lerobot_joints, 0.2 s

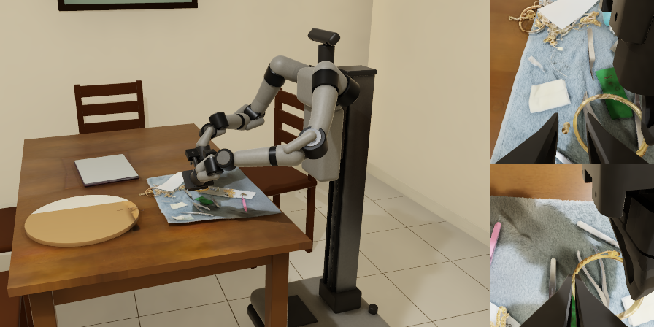R joints -18 30 -35 -120 -28 47 -78, 439 -2 101, 0 50 -87, 100 0 -1, 2. L joints -34 34 -44 -89 15 15 -53, 501 3 98, 6 -77 -64, -100 -7 -1, 24. Camera 916 1697 819, -32 -88 -34, -94 34 0
{"right_j1.pos": -17.6, "right_j2.pos": 30.0, "right_j3.pos": -35.2, "right_j4.pos": -120.1, "right_j5.pos": -27.6, "right_j6.pos": 46.6, "right_j7.pos": -78.5, "right_grip.pos": 3, "left_j1.pos": -34.0, "left_j2.pos": 34.1, "left_j3.pos": -44.4, "left_j4.pos": -89.3, "left_j5.pos": 15.1, "left_j6.pos": 14.7, "left_j7.pos": -53.0, "left_grip.pos": 27}

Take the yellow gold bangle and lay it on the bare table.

{"right_j1.pos": -17.6, "right_j2.pos": 30.0, "right_j3.pos": -35.2, "right_j4.pos": -120.0, "right_j5.pos": -27.7, "right_j6.pos": 46.6, "right_j7.pos": -78.5, "right_grip.pos": 0, "left_j1.pos": -33.8, "left_j2.pos": 33.5, "left_j3.pos": -44.5, "left_j4.pos": -88.6, "left_j5.pos": 14.8, "left_j6.pos": 14.6, "left_j7.pos": -53.1, "left_grip.pos": 0}
